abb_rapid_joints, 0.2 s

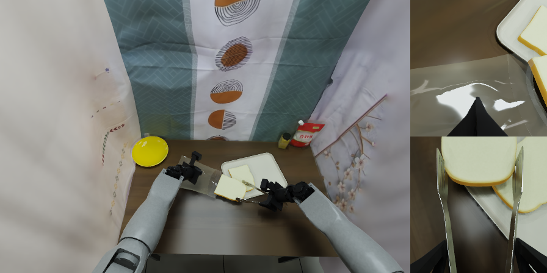R joints -3 -31 27 72 10 -12 48, 481 -216 84, 21 53 -82, 92 -40 -2, 68. L joints 14 10 -22 -55 1 21 30, 616 80 84, 46 -51 -73, -62 -77 15, 0. Torso joints -30. Base. Camera 159 59 1003, 59 -1 -81, -1 -100 1
T_ROB_R: MoveAbsJ [-3.1,-30.7,26.7,72.0,9.7,-11.9,47.7], vmax, fine, tool0;
T_ROB_R: g_MoveTo 67.5;
T_ROB_L: MoveAbsJ [13.8,9.9,-21.6,-54.6,0.7,20.6,29.5], vmax, fine, tool0;
T_ROB_L: g_MoveTo 0.0;
Set_torso [-30.0];
Set_base [0.0,0.0,0.0];

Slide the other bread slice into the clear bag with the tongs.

T_ROB_R: MoveAbsJ [-5.1,-28.9,27.7,69.8,10.5,-11.9,47.4], vmax, fine, tool0;
T_ROB_R: g_MoveTo 54.8;
T_ROB_L: MoveAbsJ [13.7,9.8,-21.6,-54.5,0.7,20.8,29.4], vmax, fine, tool0;
Set_base [-0.1,-0.2,0.0];
